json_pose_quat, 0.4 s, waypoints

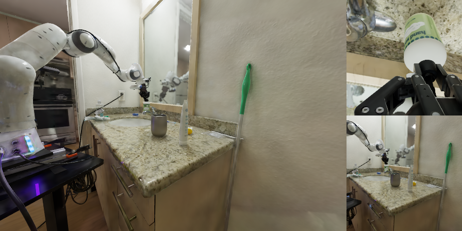R 816 -78 168, 36 -8 -93, 21 98 0, 27. Camera -190 -795 201, 91 38 -15, 39 -92 3
{"arm": {"position": [0.816, -0.078, 0.168], "rotation": [0.189, 0.102, 0.977, -0.020], "gripper": 0.027}}

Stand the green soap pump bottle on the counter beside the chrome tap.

{"arm": {"position": [0.817, -0.078, 0.145], "rotation": [0.191, 0.102, 0.976, -0.019], "gripper": 0.000}}
